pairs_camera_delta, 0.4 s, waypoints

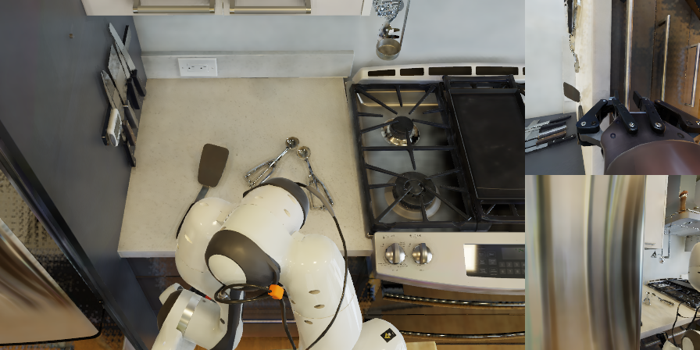R -120 254 1412, 28 -45 85, 2 88 47, 39. Camera 1245, 0 -56 -83

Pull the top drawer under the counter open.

position x=+2 y=-2 z=+14 rotation rx=-1.4 ry=-0.4 rz=+0.6 grip=+1
